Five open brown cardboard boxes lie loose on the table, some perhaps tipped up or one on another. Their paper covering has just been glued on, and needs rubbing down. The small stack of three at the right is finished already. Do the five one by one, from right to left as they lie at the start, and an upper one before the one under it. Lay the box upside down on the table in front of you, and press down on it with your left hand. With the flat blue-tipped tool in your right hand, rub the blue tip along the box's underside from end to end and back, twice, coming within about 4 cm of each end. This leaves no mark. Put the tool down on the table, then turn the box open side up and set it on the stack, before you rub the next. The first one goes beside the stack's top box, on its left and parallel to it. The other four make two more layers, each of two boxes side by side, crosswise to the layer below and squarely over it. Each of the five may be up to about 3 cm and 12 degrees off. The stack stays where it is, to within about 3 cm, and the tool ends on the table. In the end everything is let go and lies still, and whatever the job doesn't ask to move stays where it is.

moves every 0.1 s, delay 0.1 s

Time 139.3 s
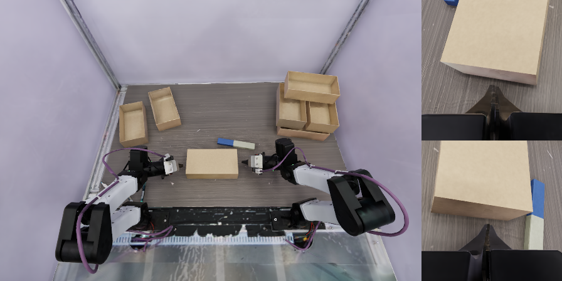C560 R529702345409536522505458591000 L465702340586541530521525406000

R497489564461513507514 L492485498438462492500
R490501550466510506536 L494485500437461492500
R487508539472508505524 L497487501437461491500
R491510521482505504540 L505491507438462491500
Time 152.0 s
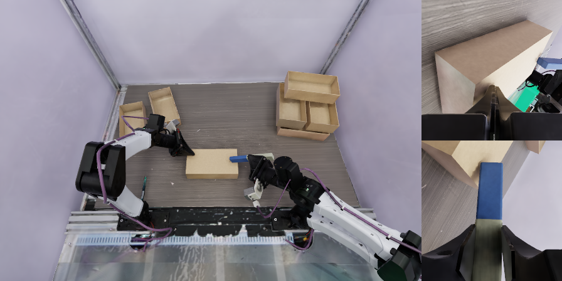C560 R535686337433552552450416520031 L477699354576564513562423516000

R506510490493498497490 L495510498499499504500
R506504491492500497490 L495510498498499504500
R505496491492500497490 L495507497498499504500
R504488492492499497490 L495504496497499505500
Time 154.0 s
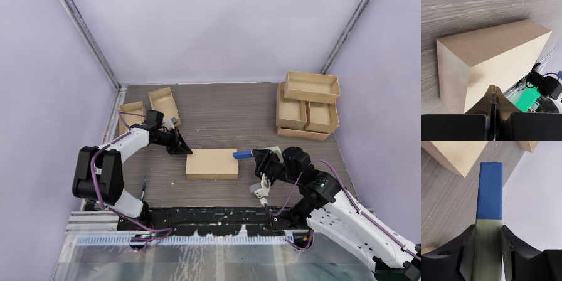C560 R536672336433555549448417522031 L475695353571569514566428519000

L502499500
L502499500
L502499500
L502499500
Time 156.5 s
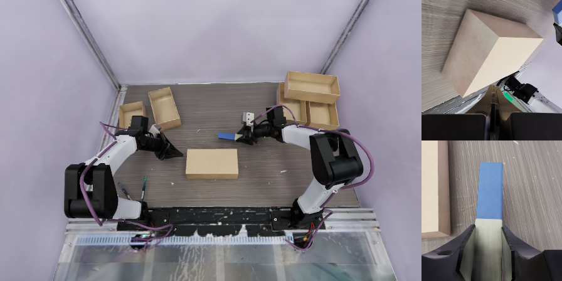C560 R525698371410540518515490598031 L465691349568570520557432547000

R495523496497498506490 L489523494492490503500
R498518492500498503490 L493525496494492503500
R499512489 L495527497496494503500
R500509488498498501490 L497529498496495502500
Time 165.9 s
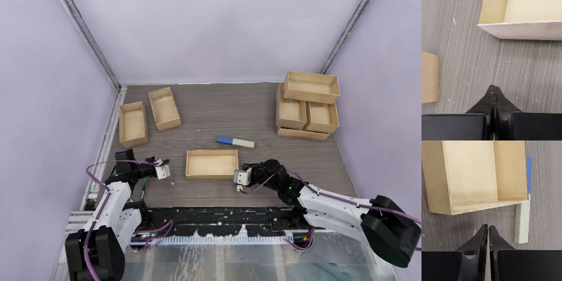C560 R529702338432548555511432573005 L452698344576545547518555419000

R514482505470565515505 L462476522472453486500
R513482502470564515507 L463475522474453486500
R512484499470563514500 L464475521475454486500
R507485498470561514506 L464474522476455487500
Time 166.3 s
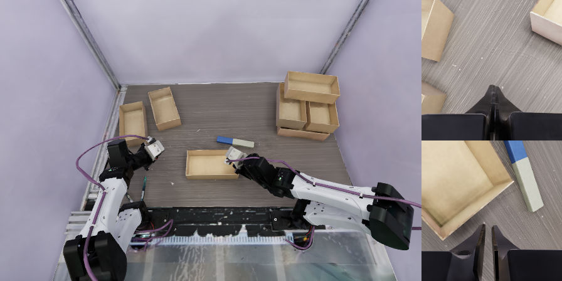C560 R528695339464563568562462568012 L442690352558551564559528424000

R503485497470559515500 L464473522477455488500
R499490498471556514506 L467473521480460490500
R498493500473555513500 L471475518483464491500
R497501505478546511513 L478480514489474494500
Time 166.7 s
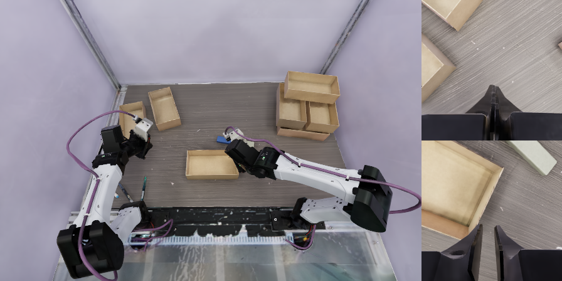C560 R526690339488579560593487535018 L434684359539561569585506447000

R494507506483536510511 L484483511494482497500
R498511505490523506520 L489486507497489499500
R498509506495514504514 L492487506500493500500
R497503507499508503510 L493486506501495501500
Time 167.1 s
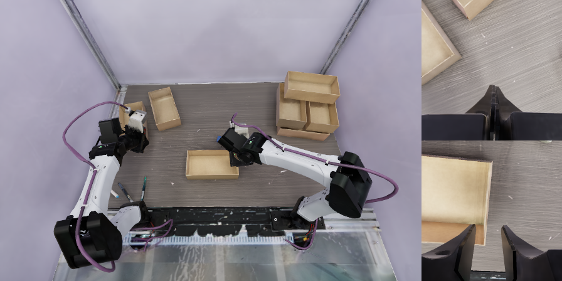C560 R525693340501588547600496506037 L431682361531566568592498461000

R497499508500506503500 L494486506502496501500
R497497508501505503500 L494486507503496502500
R497497509501504503500 L494486507503497502500
R497497509501504503500 L495487507503497502500
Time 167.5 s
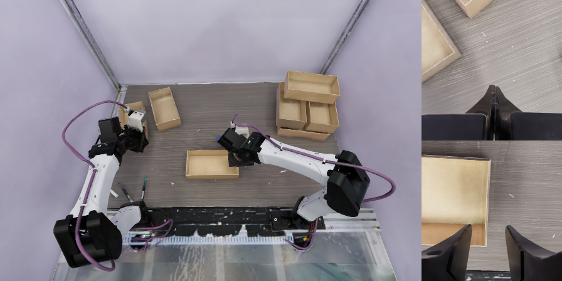C560 R525694340502589546600497503042 L430681361530567568593497462000

R497497508502504502500 L496492504502498501500
R496496508502503502500 L498497501
R496496506502502502500
R497496505
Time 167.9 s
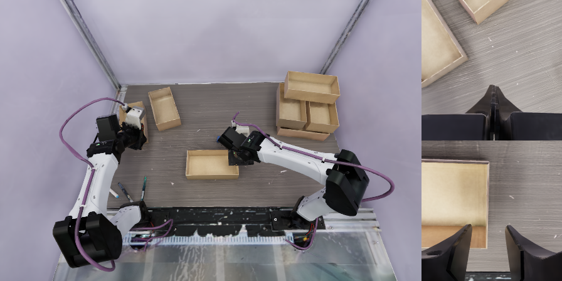C560 R525694341502589546600498501042 L429679363527565570593499464000

R499498503
R499499502
R500499502
R500499502
hold
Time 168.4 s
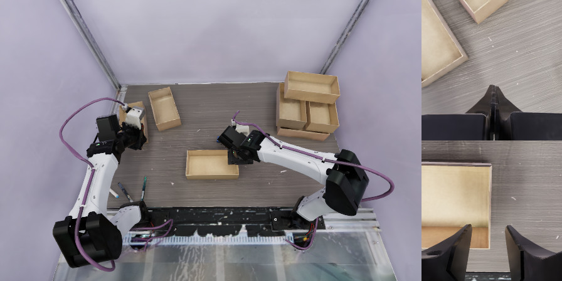C560 R524694341501589546600499500042 L429679363527566570593499464000

hold
hold
R498506504502500501500
R495512507503500502500
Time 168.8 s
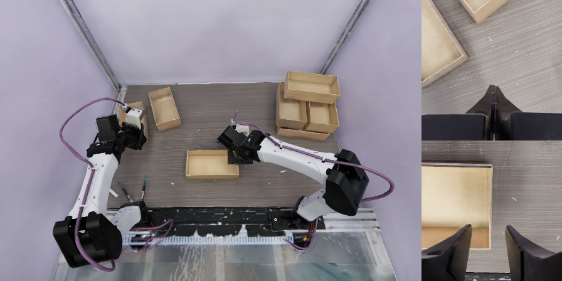C560 R524693342501589547600499500042 L429679363527566570593499464000

R496526508503500502500
R500541506
R506548502499500498500
R507546500498500497500
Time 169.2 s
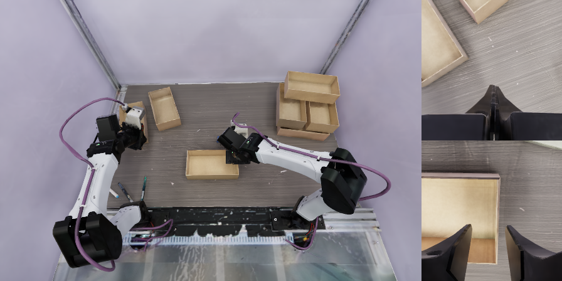C560 R522699344499587549600502499042 L429679363527566570593499464000

R505531499499500498492
R504520497499499498492
R505510496499499498492
R507507494498499497500
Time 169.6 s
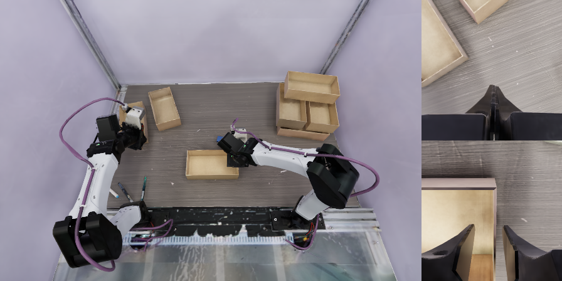C560 R523707345500588548600501497035 L429679363527566570593499464000

R509507492497499496474
R511507491497499495475
R515497489495498494475 L499500501500499500500
R518487486494496493493 L498500502501498500500
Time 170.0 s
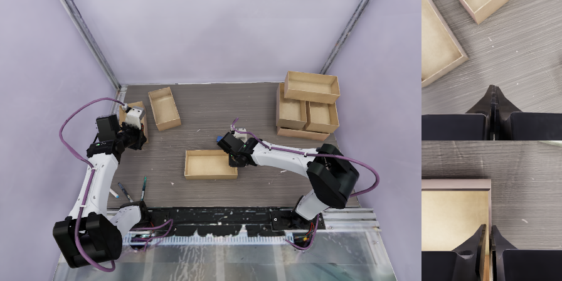C560 R523707345500587548600501497005 L429678363527565571593500464000

R526469489493495493500 L496497516502491500500
R533453493493493495500 L495494530503484500500
R546443502494494498500 L503496554501476500500
R555440509496494501499 L512498575500471499500
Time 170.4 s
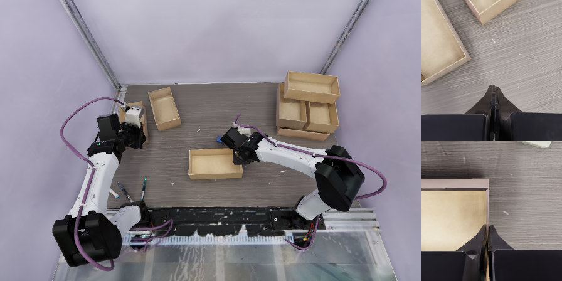C560 R530700345504589545600496498003 L429679365522566571596499471000

R564445511496494501499 L518501587497468500514
R567451511495493500499 L518505588496465501508
R565455512494492500499 L518506586495466501514
R562457513494492501499 L519507583495467502505
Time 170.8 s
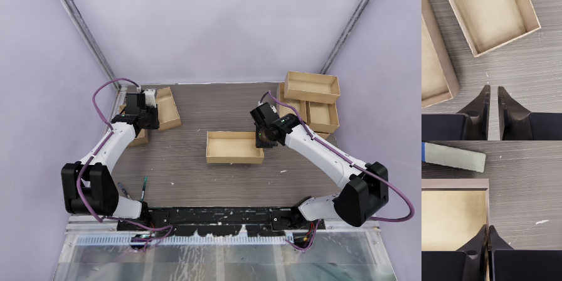C560 R551682354505588546600498493003 L439683388508573568600497492010

R561460515496492502499 L519510578494469502515
R561463517497492503499 L520514574493471503510
R562472520497492503499 L517520561494476503516
R563480523497492503499 L513525549495481503510
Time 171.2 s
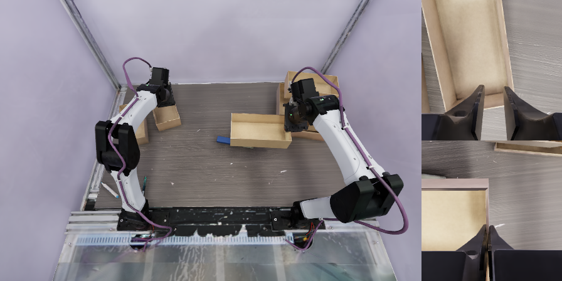C560 R576667362508588548599497488003 L449685417492575565599496517025

R563490525497492504499 L505526526495487503515
R564494526498493504499 L501522513497492504509
R566498529499495504499 L499514503498495504507
R568499531500497503499 L499506502500496504500
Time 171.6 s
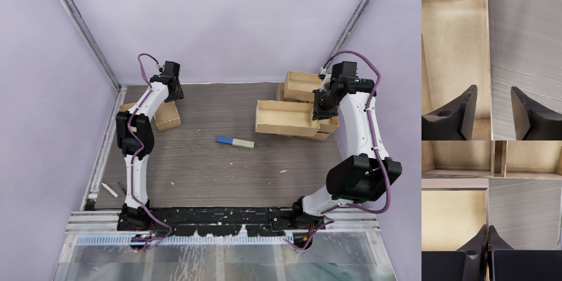C560 R602663371511588546599497483003 L452692426485578561596497527041

R565502531501497503499 L499503503500497503500
R561506530501497504499 L499503503500497503500
R546512524501496504499 L499503503500498503500
R533516520501496505499 L500504503500498503500
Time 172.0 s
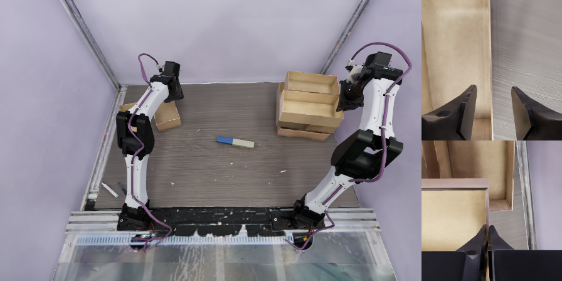C560 R629664380515588545597495477003 L452692426485578560596497528042

R511517510500495505499 L499506502500498503500
R497513507501494505499 L500504501
R489506505502494505499
R488503505503495505499
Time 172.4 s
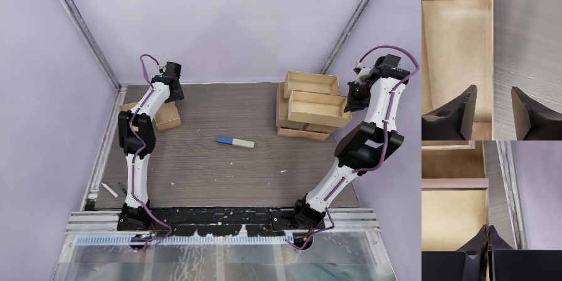C560 R638669382515589543597495475003 L452694427482578560596500529042

R488502504503495505499
R488503504503495505499 L499498500
R488502504502495504499
R488501504502495504499
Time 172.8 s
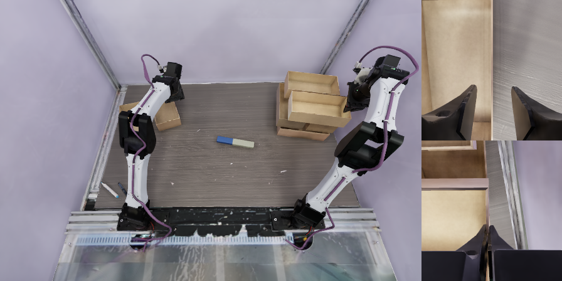C560 R637670383514589543597496476003 L452694427481578560596501530042

R490499503502496503499
R491499502502497503499
R494498501502498502499
R496496501
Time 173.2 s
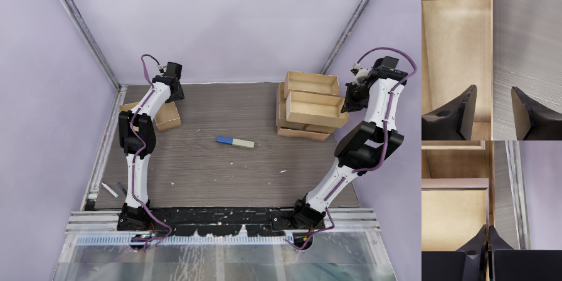C560 R636671383510589544598500479003 L452694427481578560596501530042

R498494501
R499493501
R499494500
R499495499
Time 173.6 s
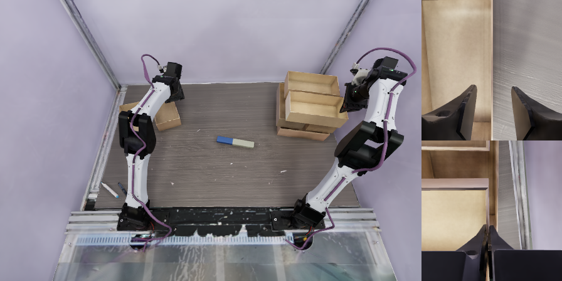C560 R635671384508589545598501480003 L452694427481578560596501530042

R500496499
hold
hold
R501502500
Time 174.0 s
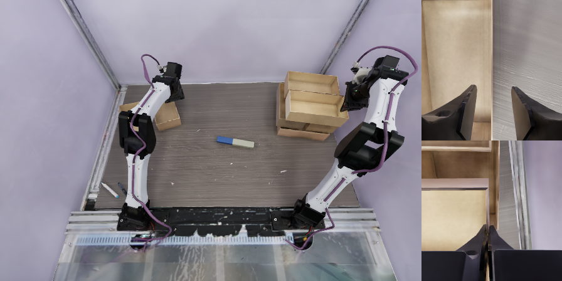C560 R634670384509588546598500480003 L452694427481578560596500530042

R501502500
R501502500
R501502500
R501502500
R501502500 L501498500
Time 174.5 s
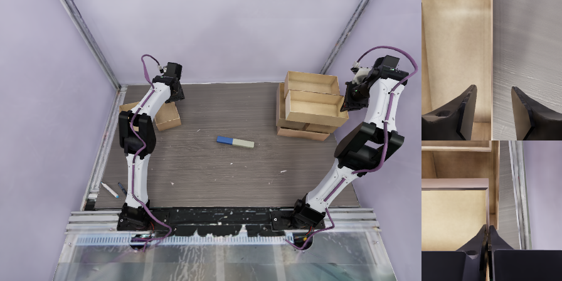C560 R634670384509588546598500480003 L452694427481578560596500530042

R501502500 L501498500
R501502500 L501498500
R504506503500501498499 L500504505502500500500
R507509506500501496499 L500509509503500499500
R508518509499501496499 L499523511503501499500
R507526510498501496499 L497534513
R504527508498501498499 L496542511
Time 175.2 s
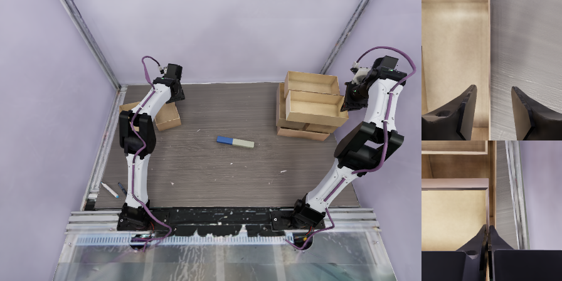C560 R636671385511588546598498480003 L452696428482577562596499529042

R503527506 L494545510499500500500
R501518503498500500499 L493540508498500501492
R500511501498500501499 L493536504496499502492
R498506496496500502525 L493530499495499502492
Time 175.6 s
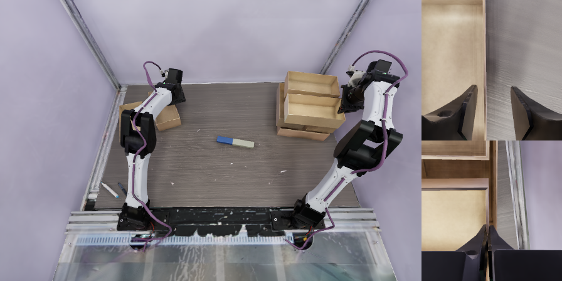C560 R635675385512588545598497480003 L453702431483575564596497529038

R496505492495500503525 L493524497494500502500
R494491488494499504521 L493523497494500502475
R492476485493498504500 L493523496494500502476
R488457490500493502500 L494518489493501502475
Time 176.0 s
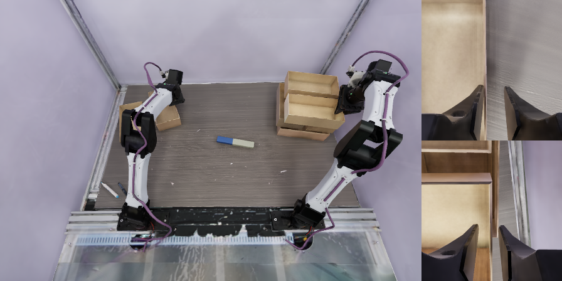C560 R635673384511589544598498480027 L452703431483575564596497529017

R483450492504487501500 L496512482491503503491
R464468489510475499500 L505497473494511502500
R447479487517466497500 L515482464496520501500
R425492475521457496500 L529476446498532501500
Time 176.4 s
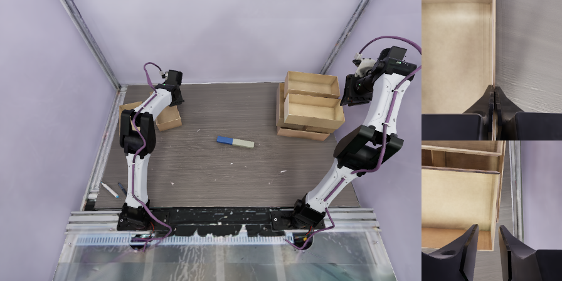C560 R630661382506586550600498491027 L452703427484576563597499526003

R415490474528451494500 L539470439501541500498
R414493476531450493495 L548470433504548500498
R415501476530450494495 L552470432505552499498
R419513478528452495492 L552477432505553499498
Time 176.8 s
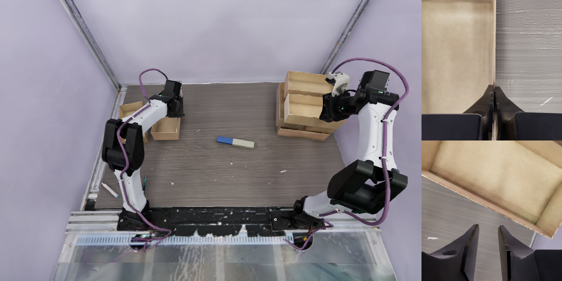C560 R603661369484575564594492532024 L460697403506580560600499492003

R421522478527454495495 L550484429504553499498
R424532479526457496493 L547494424502553500498
R426536479526458496500 L545500419500553500498
R431541481524462497494 L545503419500553500498
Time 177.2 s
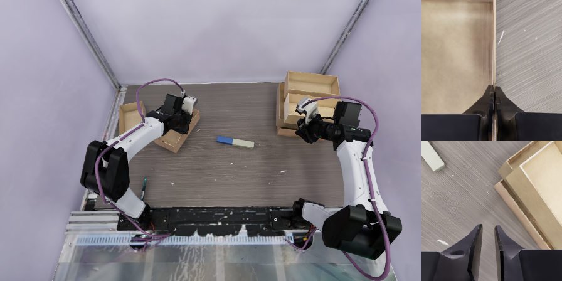C560 R578670358458562567572477566016 L473692378534578552584499446003

R434545482523465497500 L545506418500553500498
R434546482523466497500 L545508422501551499498
R433545482524466498500 L545510426502548499498
R437540482522468499500 L543513430501546499498
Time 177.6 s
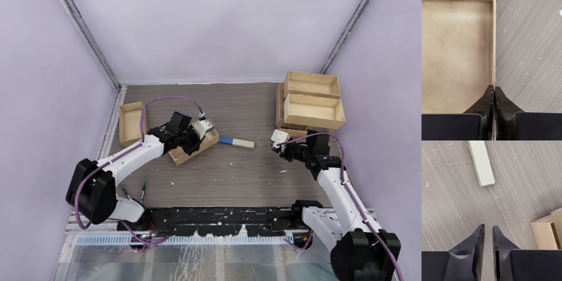C560 R557687348437553556542463583012 L485693353555578531549500413003

R442537483520470500500 L542516432501544499498
R459529486513478500489 L534520445500536499498
R472526487506484500489 L526523456500528498498
R486514494503492500495 L516520475499517498498
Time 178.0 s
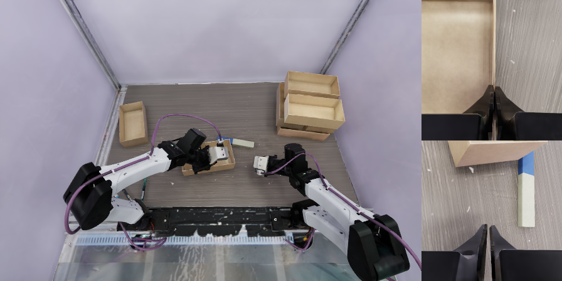C560 R540701341423548541516452586003 L496697332562578507510500401003

R493506498503496501500 L510519488499510499498
R496501500503498501500 L507513496499506499498
R499504499 L507511498499505499498
R499506497 L505509498498504500498
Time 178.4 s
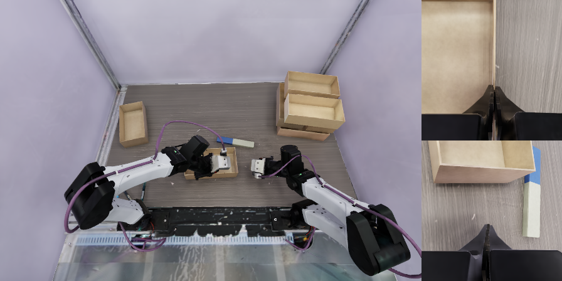C560 R538702341421546540513449585000 L497701328563578502503501400003

R500507496 L505508498498504500498
R500507496 L505508498497504500498
R500505497 L504509498497504500498
R499503498 L504507498498504500498
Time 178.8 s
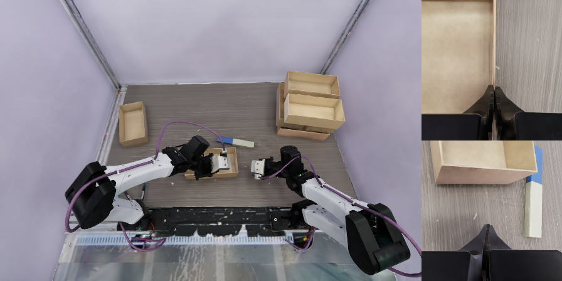C560 R538703340421547539513449585000 L498701328563577502502501400003

L504502498
L501501498
hold
hold
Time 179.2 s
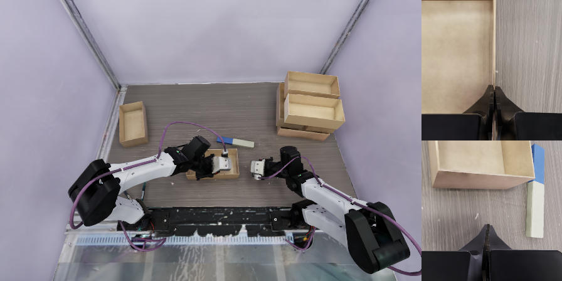C560 R538704340421547539512449585000 L499703328564577500499500400003

R497498500504497500500
R496497502508494499500 L499501498
R493497502513491499500 L498501498498501501498
R491496503517488499500 L498500498
R488496502521486498500 L498500499
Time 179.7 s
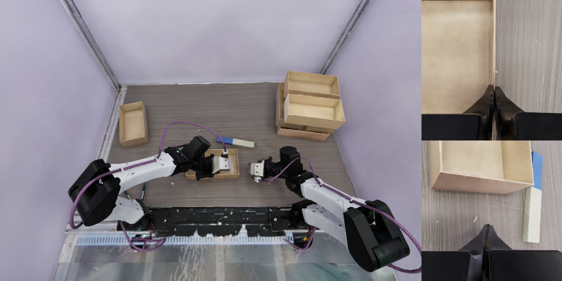C560 R536704340419545537507444583000 L499703327564577499498500400003

R486495504525484498500 L498500499
R485495504528483497500 L498500499
R486495505530482497500 L498500499
R488495507529484497500 L494499497498498503526
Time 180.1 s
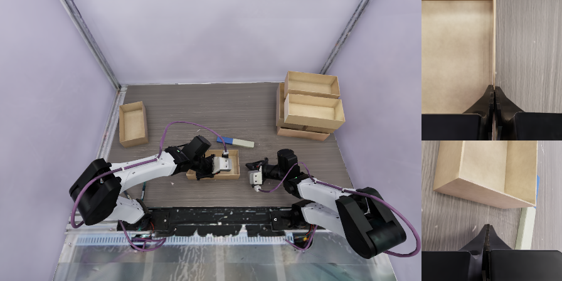C560 R533706339415542532492430571000 L499703327564577498497500400003

R489495509528485497500 L491497495497499504526
R490497507524487497500 L487482493496500504522
R490499504521487497500 L486466494497501502500
R492499502517489498500 L487444498500502499500
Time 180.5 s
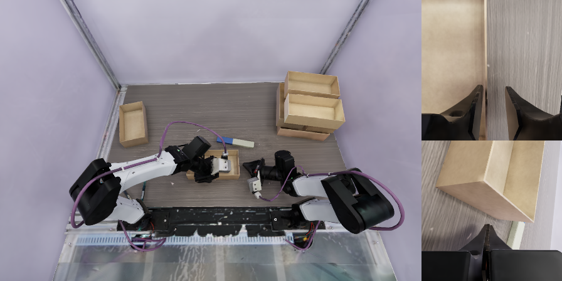C560 R530708340413540528480418553000 L496703325560580493496495400027

R493500502514491498500 L487429499503504496500
R495500501509494499500 L481433506510509492500
R497501501505496499500 L474445511515513489500
R498500501503498500500 L456475523527517485500
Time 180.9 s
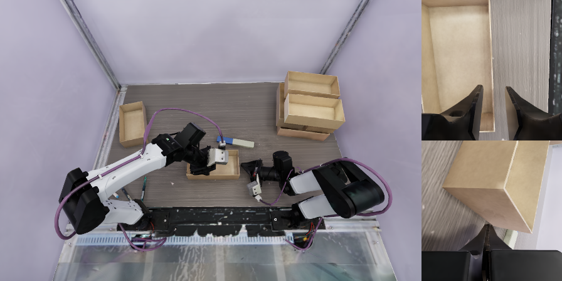C560 R528709340411539525473413542000 L494684328564576495491501400027

L447493533538521481500
L439514537549521482496
L440525538557520485500
L456532531563517489489
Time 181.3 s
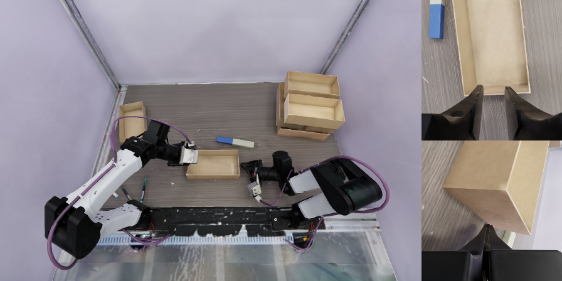C560 R528709340411539524473412539000 L474684338575565509484531406025

L469533527566514493492
L491532515555510495487
L504527511544506496492
L510519507527504497487
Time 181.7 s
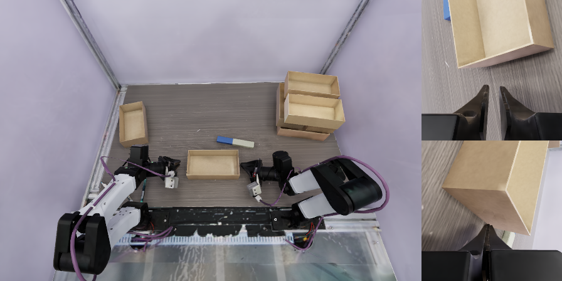C560 R528709340411538524473412539000 L463702341581551528480569431010

L511516501513502498493
L508503504508501499500
L504497504506499499500
L499497504504497499500
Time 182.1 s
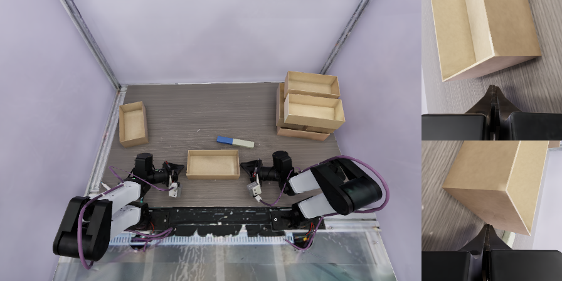C560 R528709340411539524473412539000 L466708341584546530478578441000

L498501501501497500500
L497503500499497500500
L498504498499497500500
L498504498499497500500
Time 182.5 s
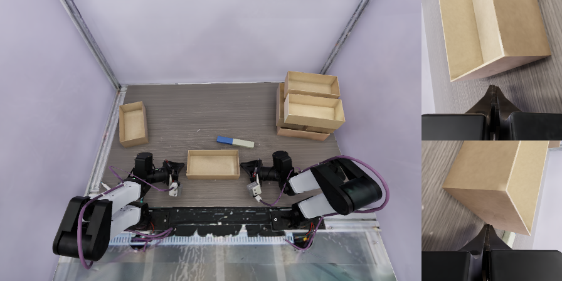C560 R528709340411539524473412539000 L467707342584544531479580444000

L498503499
L498500502
L499498503
L500498502
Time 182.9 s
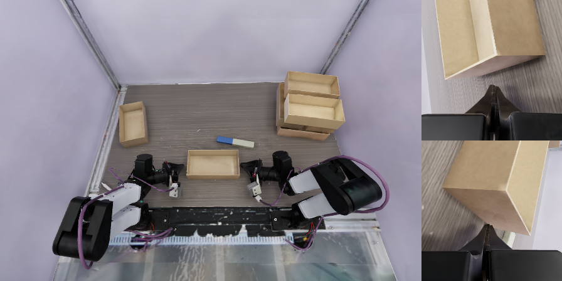C560 R528709340411539524473412539000 L466708341583545533480579442000

hold
hold
hold
hold
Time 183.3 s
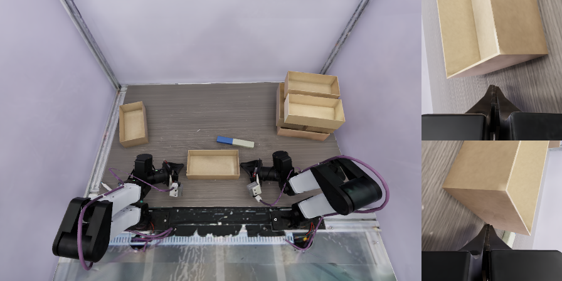C560 R528709340411539524473412539000 L466708342583544533481579442000

R500499501505500498500 L505500504502499502500
R499499501510499496500 L509501508505496504500
R495498503511499495500 L512500506506498505500
R492497506512500495500 L510500503505498505500
R493498504505502496500 L507500500502497504500
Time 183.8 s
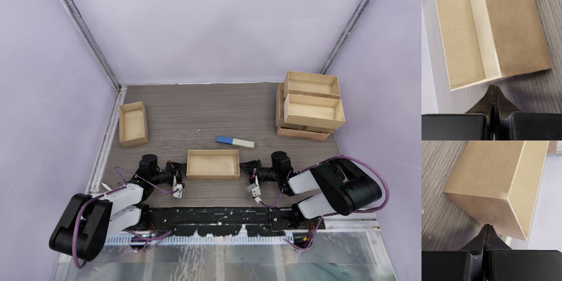C560 R526709340411539523470411534000 L470708342582546534477581446000

R494497502499504497500 L506500496498498503500
R494494500498503499500 L508498493
R492492499 L510497491497503499500
R492493497498499500500 L511497489496505499500
